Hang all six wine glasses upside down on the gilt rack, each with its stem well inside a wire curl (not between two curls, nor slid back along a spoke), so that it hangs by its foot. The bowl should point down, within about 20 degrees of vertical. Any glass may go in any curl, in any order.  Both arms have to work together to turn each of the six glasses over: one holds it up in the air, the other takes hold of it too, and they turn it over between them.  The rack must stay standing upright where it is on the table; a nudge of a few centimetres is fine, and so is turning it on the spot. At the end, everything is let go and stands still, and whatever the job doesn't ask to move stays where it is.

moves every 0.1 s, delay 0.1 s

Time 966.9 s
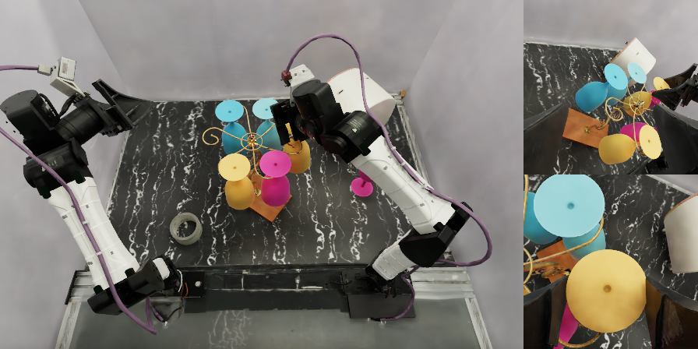C559 R516652383469552580591491541075 L432622370552512585573442463088

R477490497502505502490
R481491493501504502490
R486494490500504501490
R493496485501504502490
R497496482503504503490
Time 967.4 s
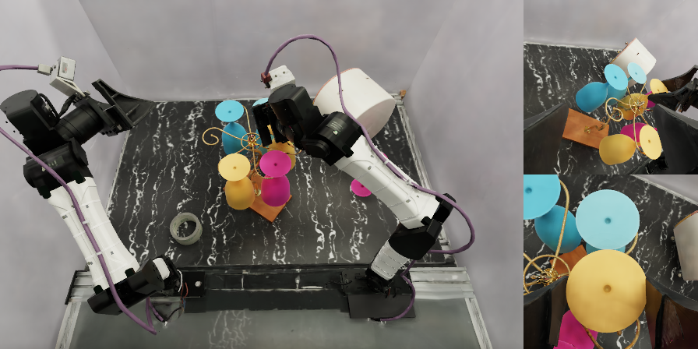C559 R505650380469549581591491540075 L432622370552511585573443463088

R502497480506504504490
R507495479508504505490
R511487480512504508490
R512479482515505511490
R513480484517505512490
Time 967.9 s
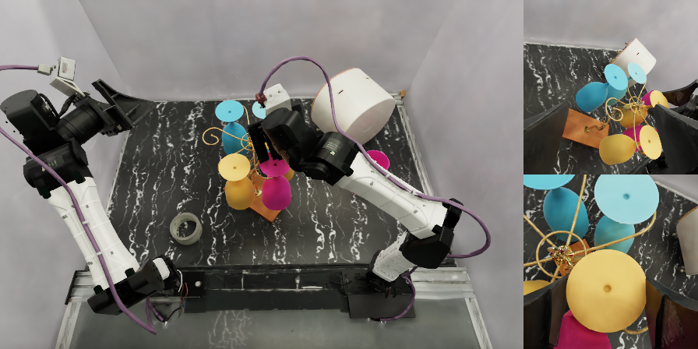C559 R504653371469545584591487540075 L432622370552511585573443463088

R513482486517504511490
R513484488517504510490
R512485487516502509490
R512486487515501508490
R512487487513500507490
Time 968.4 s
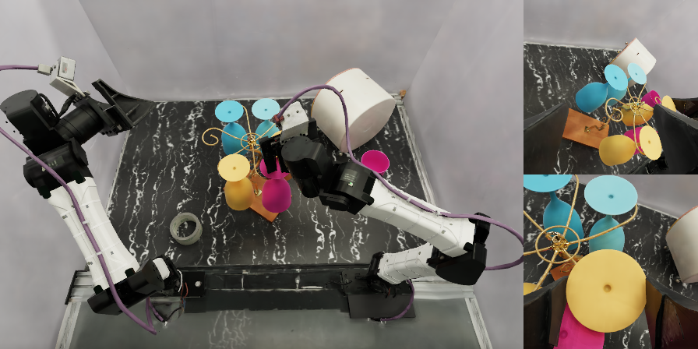C559 R510650365469525592593489535075 L432622370552511585573443463088

R513488490511500506490
R514490492509499505490
R514493496506499505490
R515496498503498504490
R513498502500498504490
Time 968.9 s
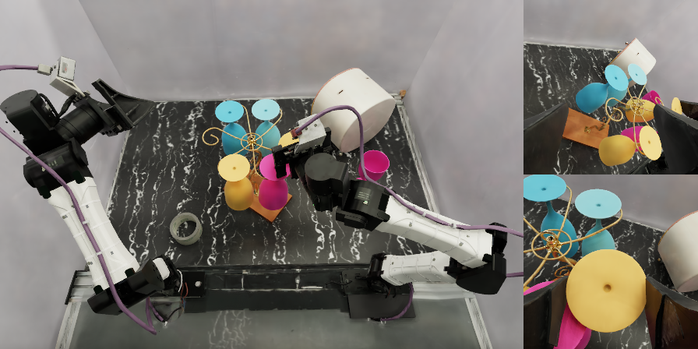C559 R515647362469512594594491532075 L432622370552511585573443463088

R512501505497497503490
R510503508495497503490
R508504509494496503490
R505504509492496503490
R502502508491495503490
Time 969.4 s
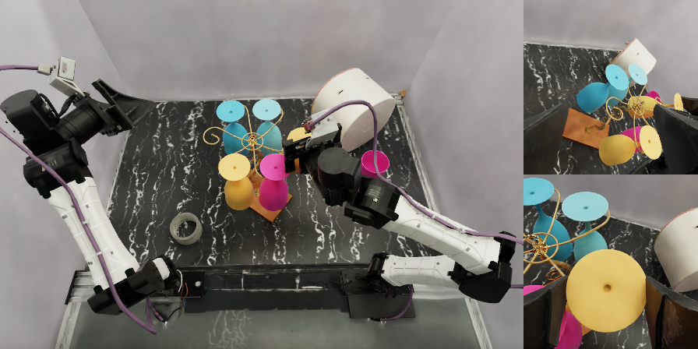C559 R520648366469513594594494532075 L432622370552511585573443463088

R500499508491496503490
R500500510491497502490
R499503511491497501490
R498503511490498500490
R496503510490498499490
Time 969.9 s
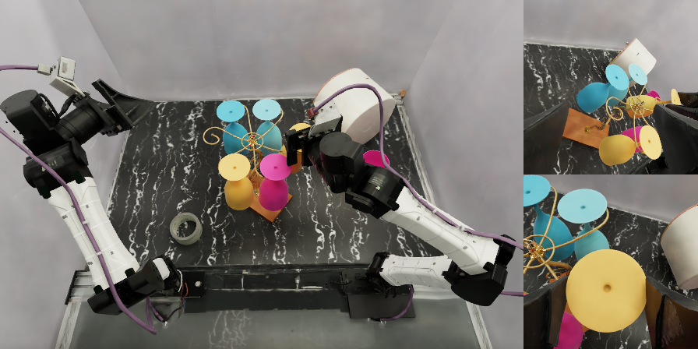C559 R520648370466520592594498535075 L432622370552511585573443463088

R495501510490498498490
R494502508490499497490
R493503507490499497490
R496502504492499498490
R496504502491499497490
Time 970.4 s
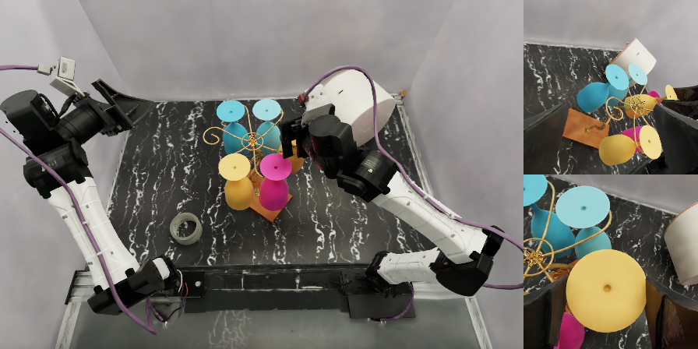C559 R517649374466530589593497537075 L432622370552511585573443463088

R496503501491500497490
R495501500491500497490
R493503500490500496490
R494505499489500495490
R495505498490500495490
